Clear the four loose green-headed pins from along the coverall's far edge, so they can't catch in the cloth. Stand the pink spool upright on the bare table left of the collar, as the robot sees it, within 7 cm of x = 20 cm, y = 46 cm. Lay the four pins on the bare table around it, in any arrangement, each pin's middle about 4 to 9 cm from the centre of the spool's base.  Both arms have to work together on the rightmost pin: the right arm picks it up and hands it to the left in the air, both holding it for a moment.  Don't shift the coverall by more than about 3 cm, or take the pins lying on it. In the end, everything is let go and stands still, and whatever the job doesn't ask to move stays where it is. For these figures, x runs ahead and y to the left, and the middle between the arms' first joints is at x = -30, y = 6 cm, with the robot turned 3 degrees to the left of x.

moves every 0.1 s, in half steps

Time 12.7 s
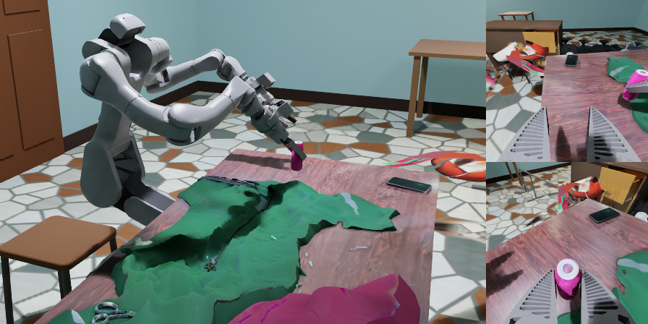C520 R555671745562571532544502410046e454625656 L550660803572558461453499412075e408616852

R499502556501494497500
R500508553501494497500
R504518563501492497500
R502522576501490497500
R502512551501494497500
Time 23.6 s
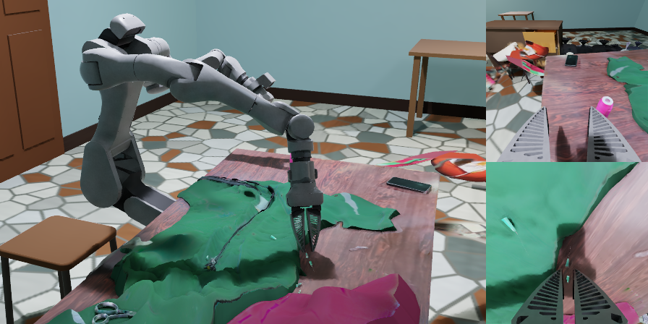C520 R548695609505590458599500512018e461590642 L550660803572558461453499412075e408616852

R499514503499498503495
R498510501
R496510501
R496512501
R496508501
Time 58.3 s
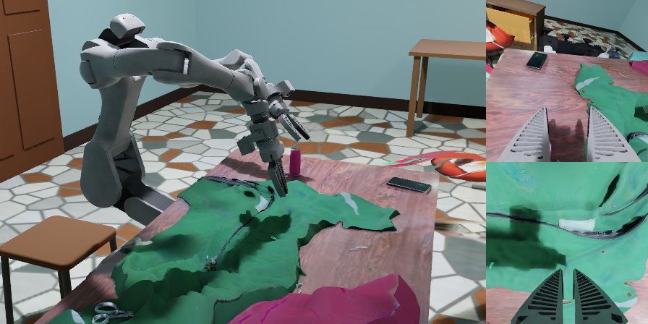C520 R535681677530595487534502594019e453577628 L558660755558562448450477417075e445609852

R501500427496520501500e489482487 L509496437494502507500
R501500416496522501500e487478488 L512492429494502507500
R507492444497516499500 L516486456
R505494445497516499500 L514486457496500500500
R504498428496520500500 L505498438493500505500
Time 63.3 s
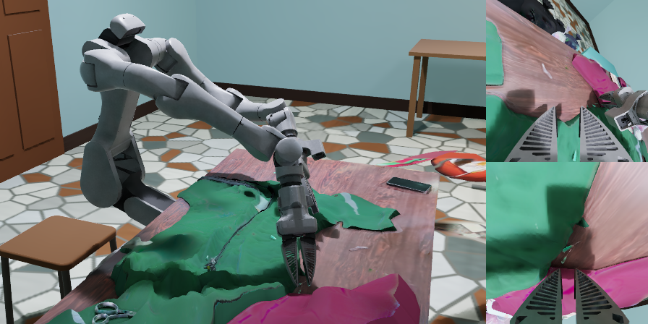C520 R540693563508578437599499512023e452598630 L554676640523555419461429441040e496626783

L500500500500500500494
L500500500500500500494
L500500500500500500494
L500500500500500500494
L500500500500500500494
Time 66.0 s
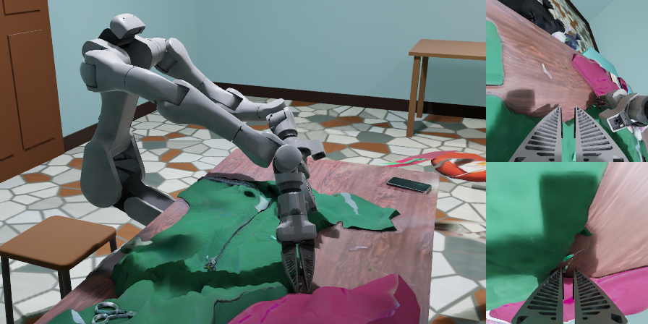C520 R539698563508578438599498511018e452602632 L554676640523555419461429441023e496626783

R498504501500500500494
R500504500500500500494
R501504502
R501504502500500500495
R499504503500500500495
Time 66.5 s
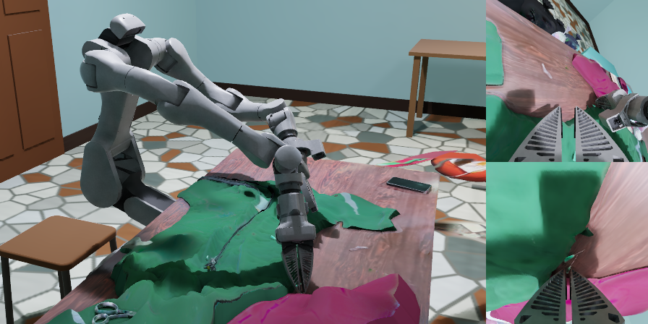C520 R539698563508578437599499511005e452603632 L554676640523555419461429441023e496626783

R499498503500498500495e501502502
hold
R491500493e502504506
R490498489e505504509
R490498489498502501507e505504509
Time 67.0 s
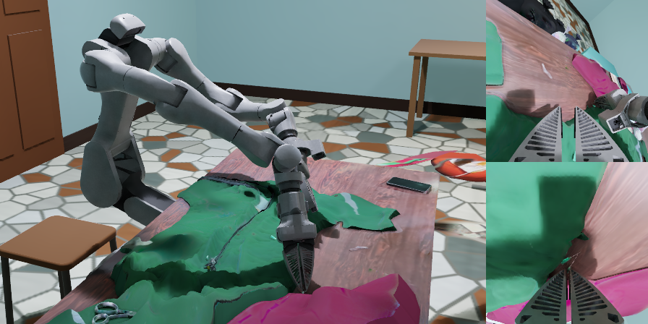C520 R540698565510578438599498513004e452602631 L554676640523555419461429441023e496626783

R490498489e506504511
R490498489e507504512
R490498489e507506512
R490498489e507506512
R492498490e509506514
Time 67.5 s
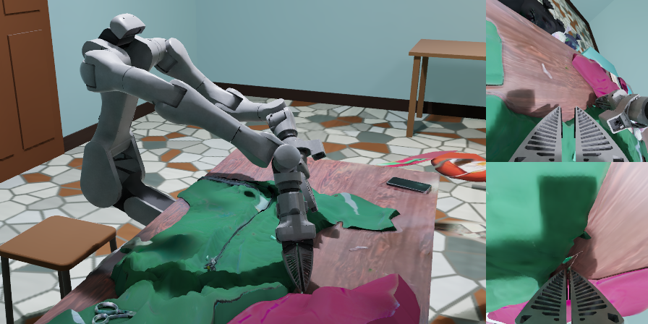C520 R540698564509578438599498512004e451602630 L554676640523555419461429441023e496626783

R495498491e509504514
R496500495e509504514
Re509504514
Re509504514
Re509504512
Re509504512
Re509504512
Re509504512
Re509504512
Re509504512
Re509504512
Re509504512
R500478496
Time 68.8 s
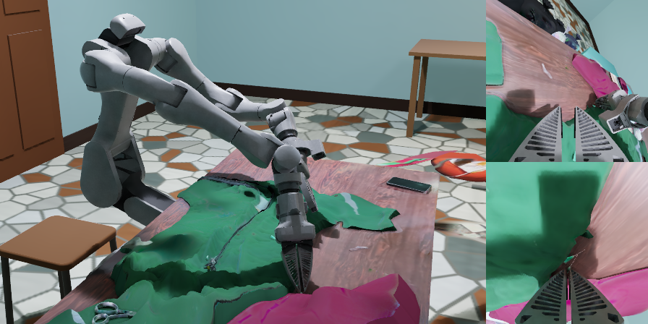C520 R539698564509578438599499512004e451602630 L554676640523555419461429441023e496626783

R502458493
R504444488
R503442486
R502462489
R502482493
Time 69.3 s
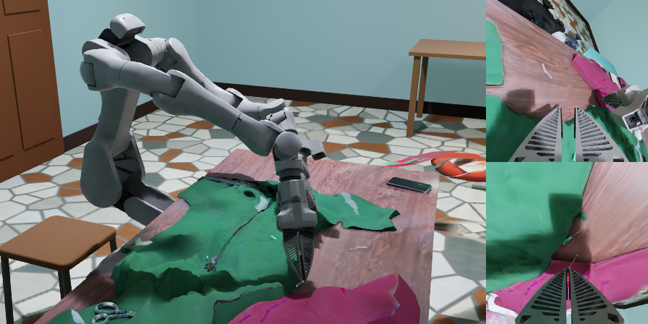C520 R540689562509578438599498512004e451595627 L554676640523555419461429441023e496626783

R499494496
R499496496
R499494496
R499494496
R500496496
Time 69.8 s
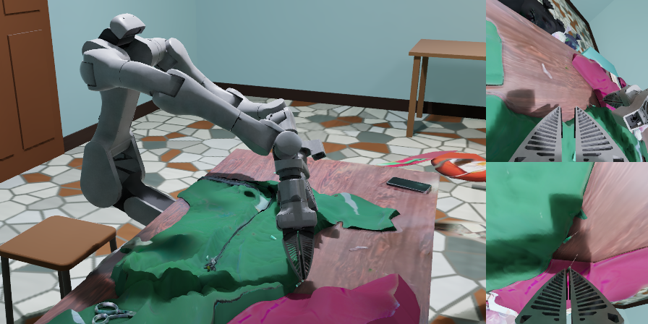C520 R539688562509578438599498512004e450595627 L554676640523555419461429441023e496626783

hold
hold
hold
hold
R510500526511490494500
R519496551521478488500
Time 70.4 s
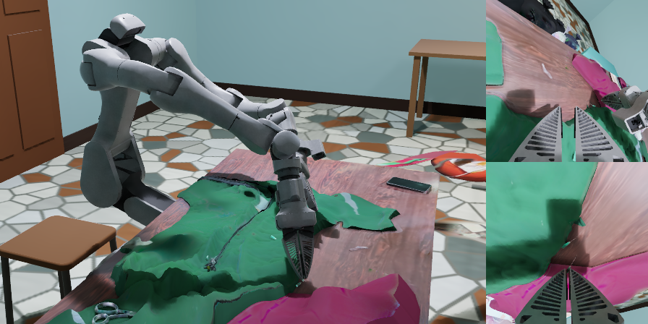C520 R541689566513581443598496517004e448592624 L554676640523555419461429441023e496626783

R525482550523476481500
R525476546522476479500
R524480549522474479500
R523482551520474480500
R523484551520474478500
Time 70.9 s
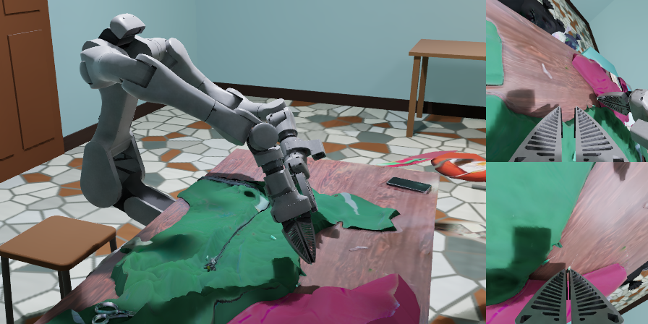C520 R547686581539585465589474537004e433583612 L554676640523555419461429441023e496626783

R524484553519474476500
R521486552517476477500
R522486554516476475500e443520478
R522486554516474473500e446528481
R518492555516476475500
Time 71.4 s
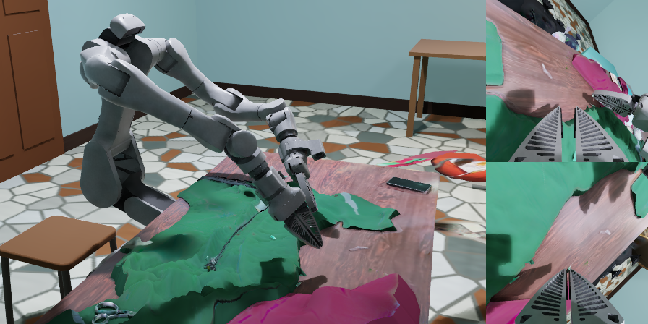C520 R553683596563577489570450551004e420586606 L554676640523555419461429441023e496626783

R519494557514476474500
R524488559512476470500
R521490558512478470500
R519494557510478471500
R519494557510480469500
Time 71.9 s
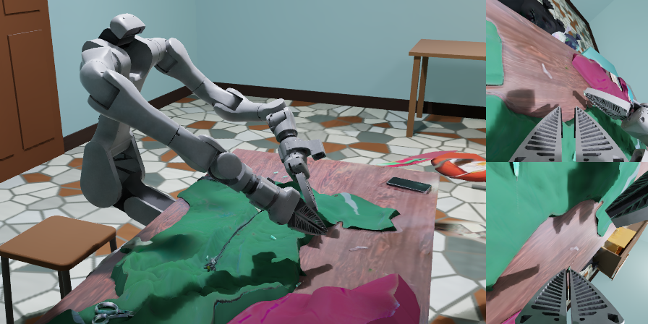C520 R559680612581558512542430557003e413592605 L554676640523555419461429441023e496626783

R519494553510482469500
R517496545508484469500
R514498539506486475500e501548508
R512500534503490480500e502544510
R502508516502496489500
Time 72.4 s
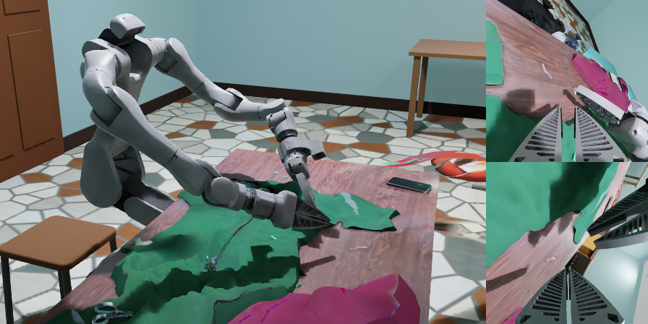C520 R562679623589538526519420557003e413601606 L554676640523555419461429441023e496626783

R503504514500498489500
R511490513501496487500
R510494516501496487500
R509496512500496489500
R506496511501498491500
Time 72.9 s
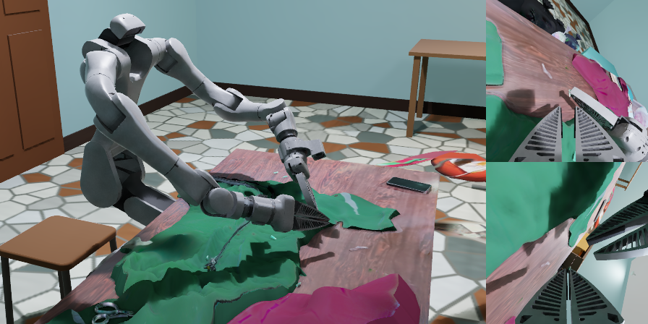C520 R563680627591531529510418556003e414606608 L554676640523555419461429441023e496626783

R507492508501498491500
R507492508501498491500
R509492507501498491500
R508492505499498492500
R507492502
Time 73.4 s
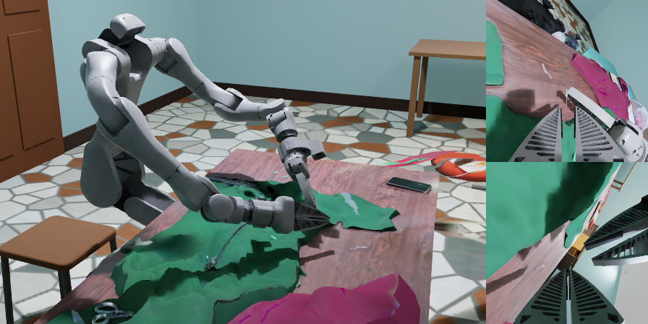C520 R563680629591526531504417555003e416608609 L554676640523555419461429441023e496626783

R506492498
R505490496
R505490496
R505490496
R503494497
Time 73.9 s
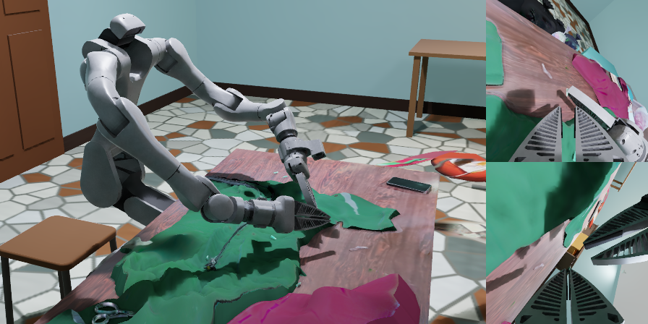C520 R564679629592525531503417556003e416608609 L554676640523555419461429441023e496626783

R502496499
hold
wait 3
L503506490
L506512483
L507508478
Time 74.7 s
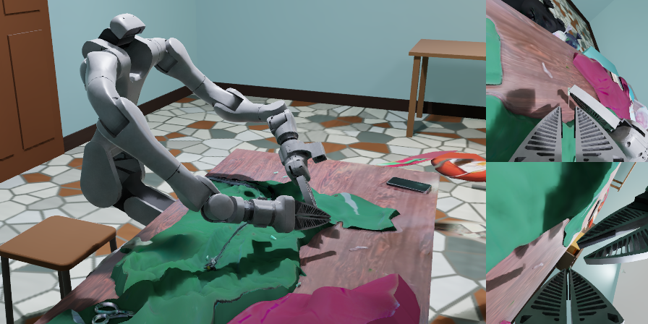C520 R564679629592525531503417556003e416608609 L555678638522555420462429441023e496626781

L505502485
L504500488500500500495
L504502488500500500495
L506502487499500498495
L504502488
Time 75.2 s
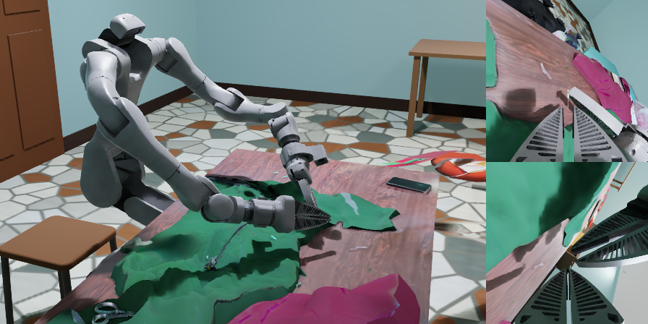C520 R564679629592525531503417556003e416608609 L556679636523555420462429441016e497625778

L505502490
L505502490
L505502490
L502500493498502501495
L501498497500502500495
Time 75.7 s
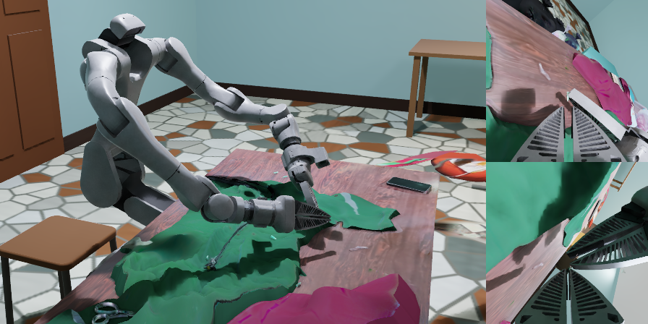C520 R564679629592525531503417556003e416608609 L557680634522555419462429441011e497624776

L500498500500500500495
L497500499500500500495
L497500499500500500495
hold
hold
